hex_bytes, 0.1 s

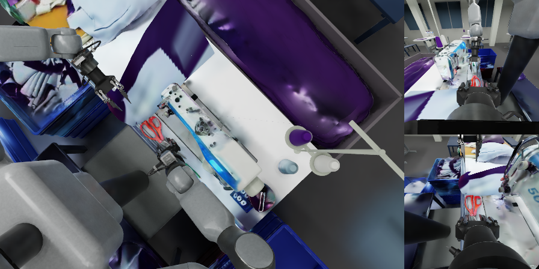R -164 1242 25, -33 84 43, 78 -1 63, 43. L -294 1131 162, 56 50 -65, -76 0 -65, 45. Camera 1280, 0 100 5, 100 0 0

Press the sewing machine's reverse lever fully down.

7CE81D75677C8478A5AE68008008008008008007DF
